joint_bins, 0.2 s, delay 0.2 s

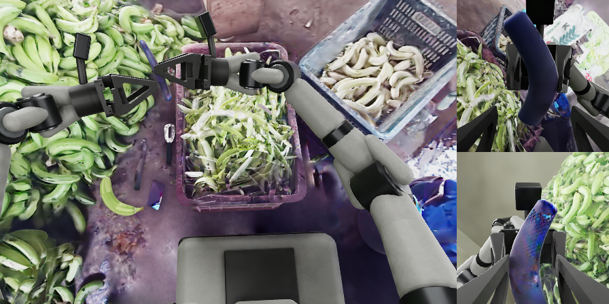R joints -56 2 -41 -63 94 39 -48, 500 230 562, -13 95 27, 58 30 -76, 42. L joints -44 82 -26 -98 104 49 -54, 471 252 551, 37 -91 -18, -54 -37 75, 68. Camera 177 114 1032, 31 -3 -95, -2 -100 3

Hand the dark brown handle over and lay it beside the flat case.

128 128 128 128 128 128 128 0 128 127 127 127 129 127 131 195
